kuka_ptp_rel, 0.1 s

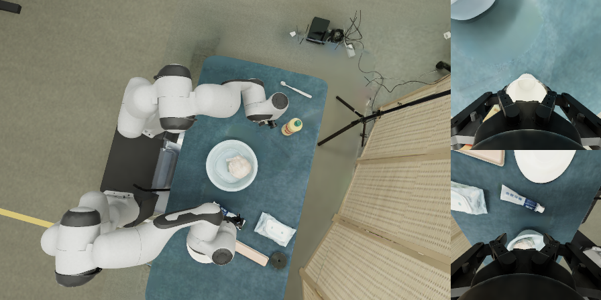R joints 24 4 -10 -129 26 133 37, 507 -68 207, -3 30 -95, -100 -8 0, 85. L joints 5 27 14 -118 -12 143 123, 560 439 74, 0 -1 -100, -63 77 -1, 67. Camera 435 122 1437, -2 7 -100, 95 30 0

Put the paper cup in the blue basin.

L: PTP_REL {A1 -0.57, A2 -3.26, A3 0.15, A4 -0.86, A5 1.43, A6 -2.17, A7 -1.26}
